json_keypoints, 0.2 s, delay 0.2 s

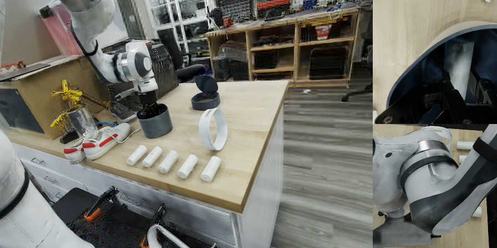R 546 163 23, -16 -2 -99, 98 11 -16, 28. Camera -21 -418 433, 71 52 -48, 48 -85 -22
{"arm": {"points": [564.9, 164.6, 141.6, 522.0, 160.1, 27.0, 569.5, 165.4, 19.2]}}

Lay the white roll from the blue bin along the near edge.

{"arm": {"points": [561.5, 163.3, 201.1, 545.5, 162.0, 81.8, 565.4, 164.1, 80.8]}}
